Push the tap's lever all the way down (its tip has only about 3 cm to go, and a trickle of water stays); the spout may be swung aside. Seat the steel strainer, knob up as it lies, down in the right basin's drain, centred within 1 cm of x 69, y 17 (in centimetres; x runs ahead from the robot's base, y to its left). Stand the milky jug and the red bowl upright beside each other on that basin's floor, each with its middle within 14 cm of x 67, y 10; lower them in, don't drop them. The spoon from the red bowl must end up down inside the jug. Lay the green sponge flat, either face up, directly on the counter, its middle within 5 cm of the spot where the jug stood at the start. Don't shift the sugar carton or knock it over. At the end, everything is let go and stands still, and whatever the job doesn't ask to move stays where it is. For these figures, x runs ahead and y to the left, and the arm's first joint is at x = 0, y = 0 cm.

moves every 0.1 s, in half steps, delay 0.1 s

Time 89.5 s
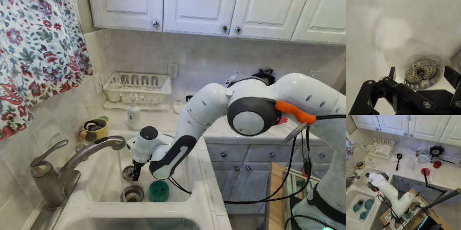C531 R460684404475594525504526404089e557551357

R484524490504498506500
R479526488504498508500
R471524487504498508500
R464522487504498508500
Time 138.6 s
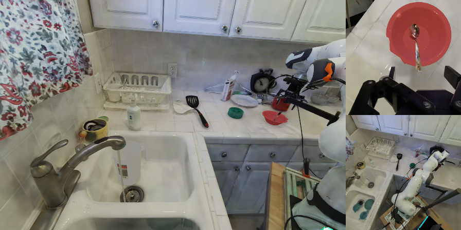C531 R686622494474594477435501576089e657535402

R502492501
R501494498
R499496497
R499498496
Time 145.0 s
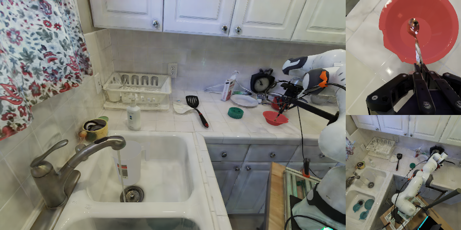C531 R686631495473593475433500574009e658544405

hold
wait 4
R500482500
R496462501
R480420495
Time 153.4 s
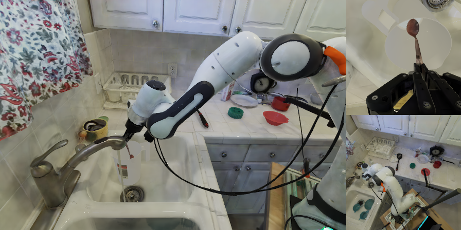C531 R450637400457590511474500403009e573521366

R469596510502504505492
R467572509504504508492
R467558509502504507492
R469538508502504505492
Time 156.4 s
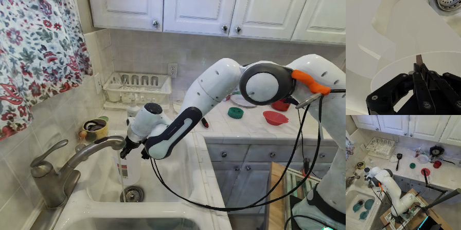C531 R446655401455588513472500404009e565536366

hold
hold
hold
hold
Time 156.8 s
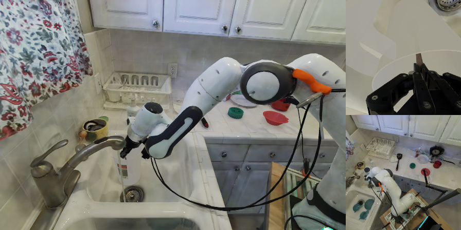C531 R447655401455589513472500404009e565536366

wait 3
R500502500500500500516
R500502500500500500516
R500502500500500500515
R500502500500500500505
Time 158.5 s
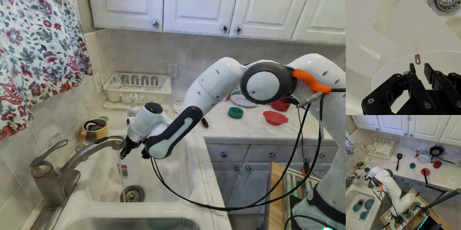C531 R447655401455588513472500404024e566535366

R529374497
R579378517500516489500
R629398537502534477500
R672432555501548468500
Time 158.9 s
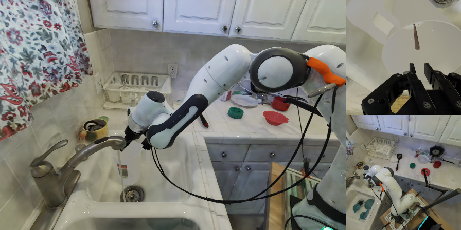C531 R449641403455588515469500405024e570526365

R690454563501556466500
R694464563502560465500
R691468561504562465500
R684468561504566465500
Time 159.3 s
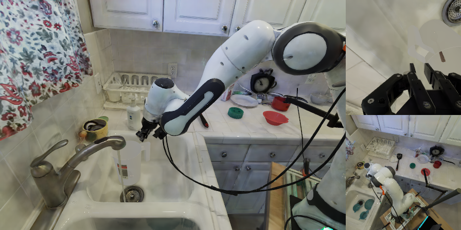C531 R474635414476594524446508416024e577511359

R680466560504568463500
R676468560504568465500
R672468561506566466500
R667472561501556473500
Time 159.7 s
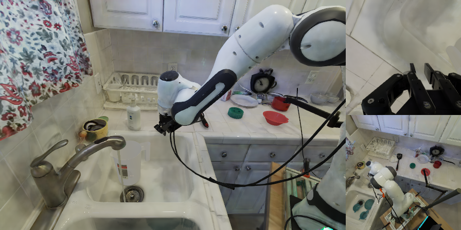C531 R502632425503596529424522439024e583504355

R665474563497546478500
R665478563493538483500
R665478563492534487500
R663480560491532490500
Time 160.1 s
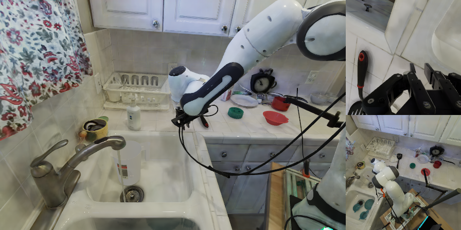C531 R527630437523594526415532458024e587501357

R662480557488528492500
R659482554488526492500
R656482555486524493500
R653484554486524493500
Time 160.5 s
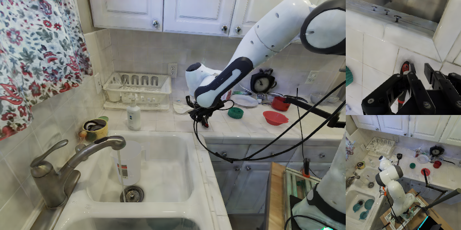C531 R554629448533593519412537471024e594498361

R652484556485524495500
R649486559487524495500
R648486561487526493500
R645488564486526493500
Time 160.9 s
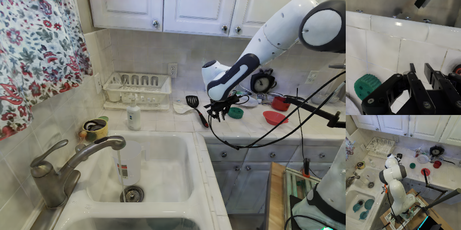C531 R580628457540591510410541482024e599498366

R643490570486526493500
R640492577486526491500
R640498584487528489500
R641500588487528489500
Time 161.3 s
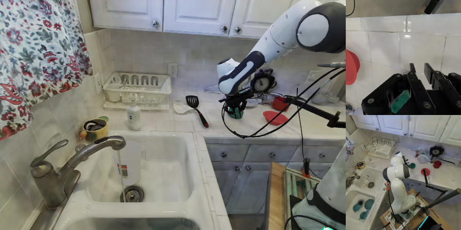C531 R606626465545589498411545493024e604499372

R639502592487528489500
R635504592487526489500
R629504592488524492500
R610506586490520492500
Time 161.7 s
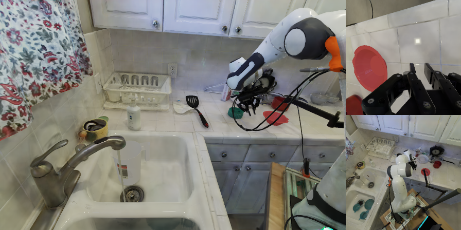C531 R631625475549586486414550505024e607506381

R593506580489518494500
R565506568491514495500
R543504560492510497500
R513504547494504498500
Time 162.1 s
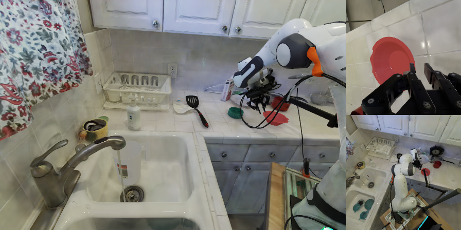C531 R649625483551583477417554512024e610514391

R494504536
R482504527
R477502522
R478502520498498506500
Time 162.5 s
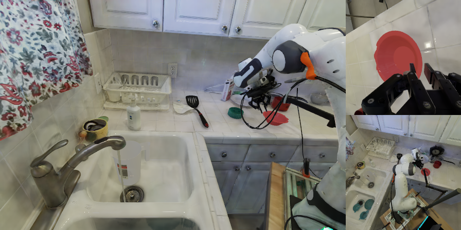C531 R652625485552581475418556513024e610519394

R479500518498498506500
R484500516
R490500511
R495500507
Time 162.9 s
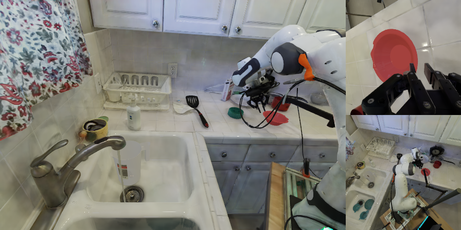C531 R650625487550583475417554512024e610520395

hold
hold
hold
hold
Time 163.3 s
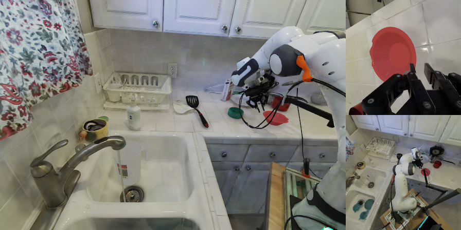C531 R650626488551582475417555512024e610521395

hold
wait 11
R510508491500500500521
R520518486500500500521
R532534482502500501517
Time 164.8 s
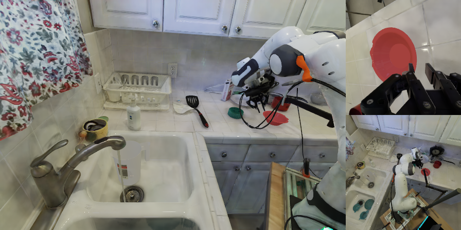C531 R650626487551582474417555512032e609521395

R540546482502498501508
R538546488
R532542494
R522528504506496502500
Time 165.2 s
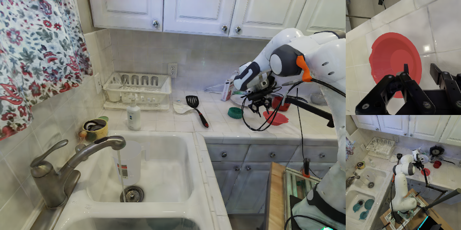C531 R655631483551582472417555512045e610521396

R514516509506496500500
R508510513504496499500
R506506513
R505504515
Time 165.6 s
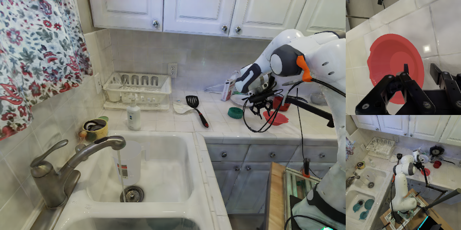C531 R656634482550582473417555512045e610521396

R505504515
R506504513
R507504509
R507504505
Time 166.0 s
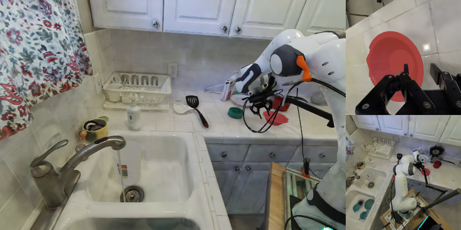C531 R656634483551582474417555512045e610521396

R503504503
R501504503
hold
hold
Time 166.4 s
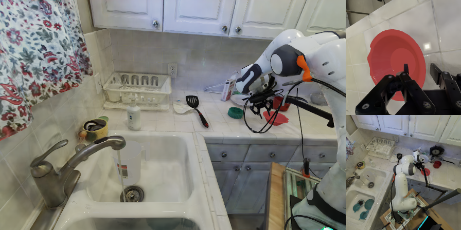C531 R657634484551582475417555511045e611521396

hold
hold
hold
R499500502502502501460
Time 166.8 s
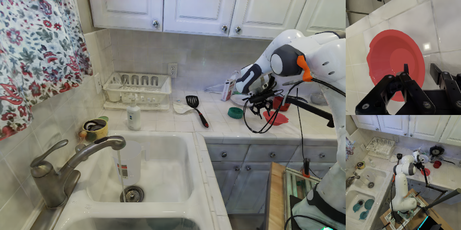C531 R657634484551582475417555511045e611521396

R499500502502502501460
R499500502500502500460
R500500500500502500469
R497500501500500500479
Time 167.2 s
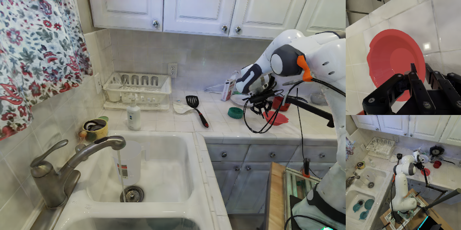C531 R657634484551582475417555511016e611521396

R497500501500500500490
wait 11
R496482501
R491462501
R472420494
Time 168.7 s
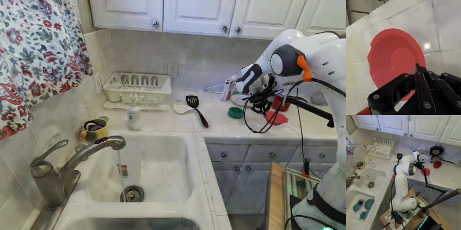C531 R657634484551582475417555511003e611521396

R454384486
R414380455499488502497
R386390428499474504497
R365422397499466504498
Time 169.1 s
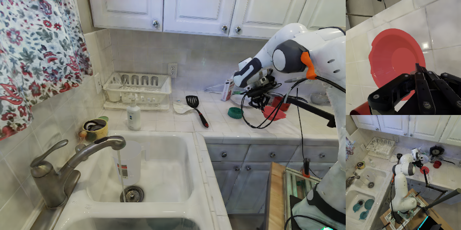C531 R649624485551583477416554509003e609516392

R357452371497464503498
R358474363499464504498
R363484365500462506498
R368486368499462508498
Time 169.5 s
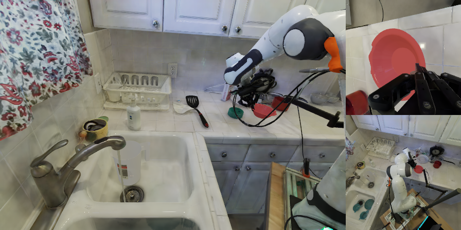C531 R625617471554583484416554494003e605504378

R372484372501462509498
R374482377501462509498
R373482381501462509498
R372484382502462507498
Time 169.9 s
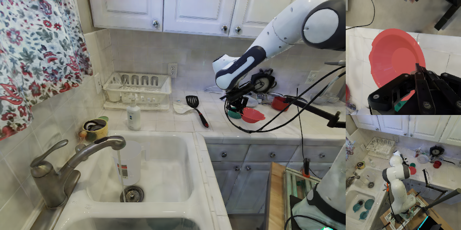C531 R602617455554584492417551479003e604496367

R373484385502462507498
R374486389502464507498
R373486391502466507498
R374486396502468505498
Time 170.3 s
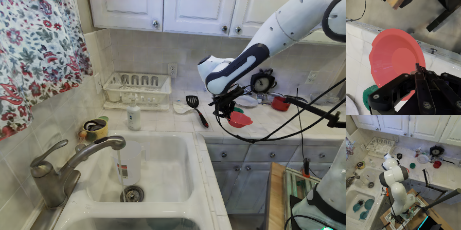C531 R579617438552585501421549464003e603493358

R375486398502468505498
R375486398502468505498
R374484400501468504498
R373482404501464504498
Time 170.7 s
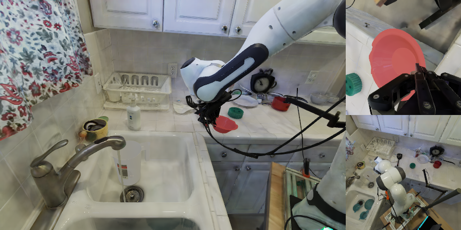C531 R556617422549587509426547451003e600492353

R370480411499460504498
R381482424497444503498
R391486436493430502498
R403490451491416501498
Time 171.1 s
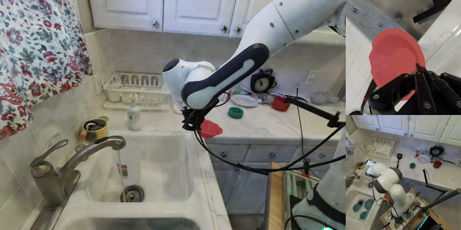C531 R535615407542589519437544436003e597492348

R408494461490408503498
R409502463490404503498
R410512462490404503498
R415538457491412501498
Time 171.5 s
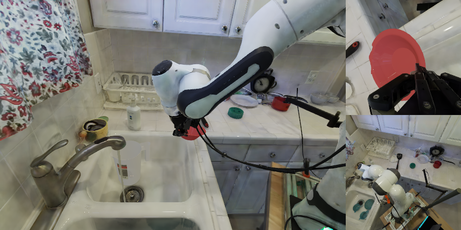C531 R519615398529591530468539413003e595492345

R420562457494420500498
R433606461496444499498
R442640467499466497498
R459668479499480497498
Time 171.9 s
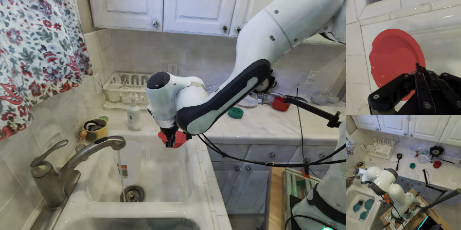C531 R507624390517592534498535406003e590495345

R465680490501488498498
R471678498504494499498
R475670506504496499498
R478646509506496500498
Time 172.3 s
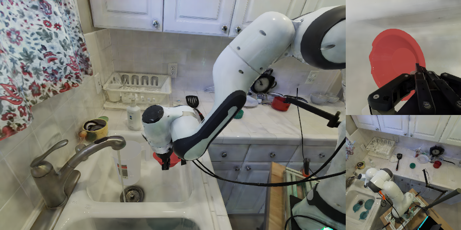C531 R503650385517593532503532405003e577507349

R478624514506496502498
R480594514508494503498
R482570515508494503498
R485552512508494503498
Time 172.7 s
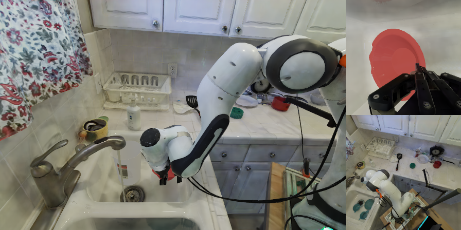C531 R502670384518593532503532405003e567520351

R488542511508494503498
R490538509508494503498
R493536508508494501498
R493522513508494501498
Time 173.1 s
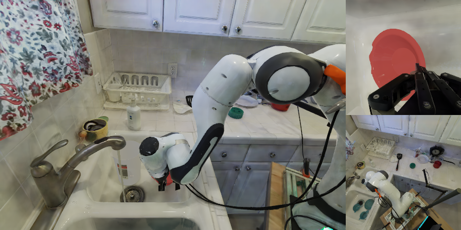C531 R501677383517593532503532405003e564525351

R497514516508494501498
R499514515506494500498
R501512515504494499498
R501512515504494499498
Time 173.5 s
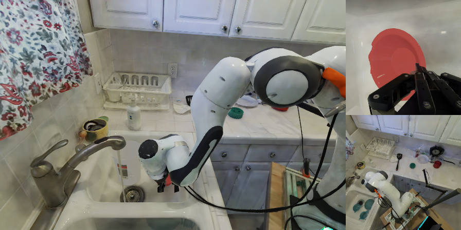C531 R500678382517593533503533406003e563526350

R502512513504494499498
R504512514504494499498
R504512514504494499498
R504512514504494499533
R504512514504494499533
R504512514504494499529
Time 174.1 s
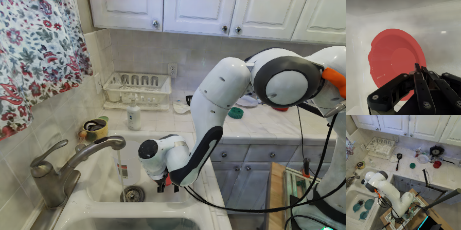C531 R500678382517593533503533406011e563527350

R499504515504494501519
R496496511504496501510
R495490507
R497490501
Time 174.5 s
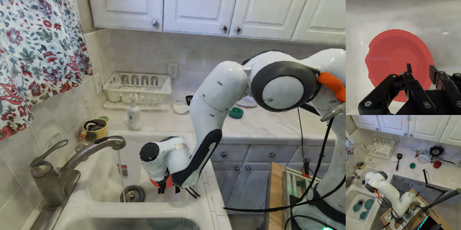C531 R501680384516592535505535406035e562528349

R501492498
R503494499
R504494499
R504494499
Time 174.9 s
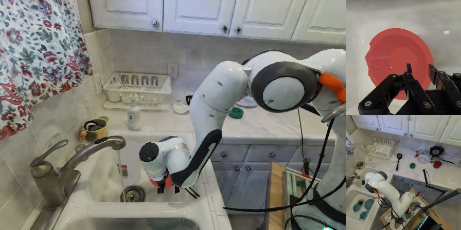C531 R500680384516592536505535407035e561528349

R504494499
R504494499
R504496499
R503478492
R501462485
R504418482497500501500
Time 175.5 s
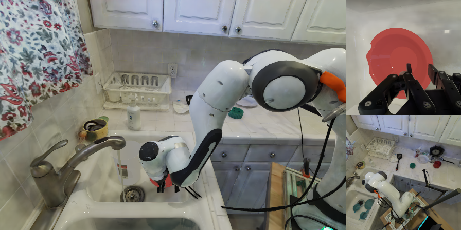C531 R499679384515592536505535407035e562527349

R509380480494502500500
R529348497489502500500
R550328515483502500500
R565320532478500501500
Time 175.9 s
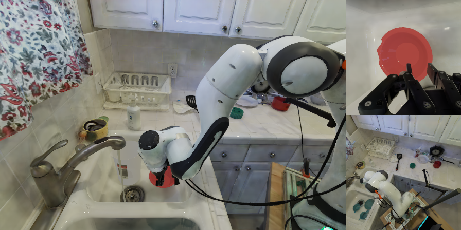C531 R498664384512593535503535406035e568517348

R575320539478500501500
R573328532478500501500
R565338521478500501500
R553362506480498502500
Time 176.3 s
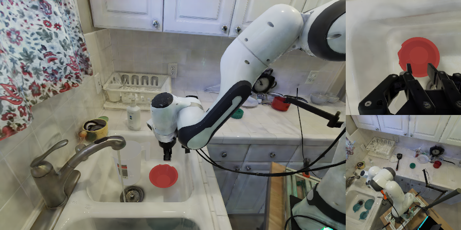C531 R504638393510596528501528404035e585501351

R542382500480498502500
R534414495485496501500
R526438492485496499500
R517466489488496498500
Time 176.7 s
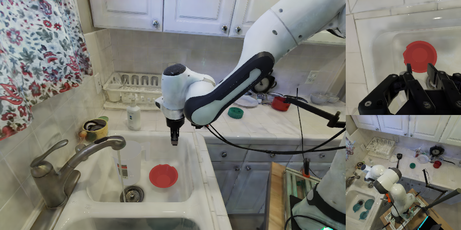C531 R510620396507597522500522403035e598492348

R511486487491496497500
R505496485492498497500
R505502487493498495500
R502500488492498497500
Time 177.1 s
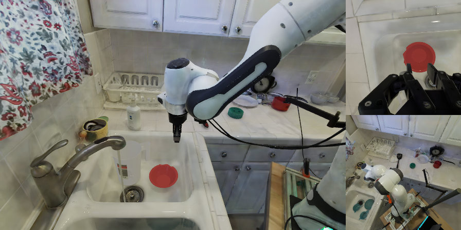C531 R511617395507598521500521402035e601490347

R501498490492498497500
R501498492494498498500
R499496497
R498496499
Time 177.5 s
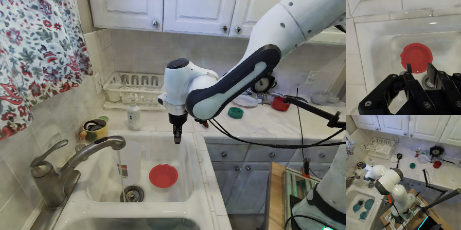C531 R512618394508598519501519402035e601490347

R496496501
R495498502
R497500503
R497500501
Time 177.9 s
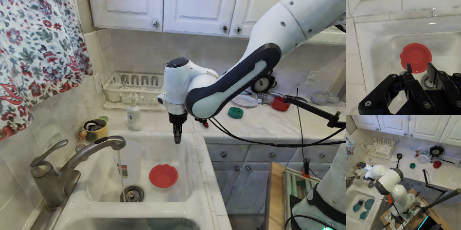C531 R512617394508598518501518402035e601490347

hold
hold
hold
hold
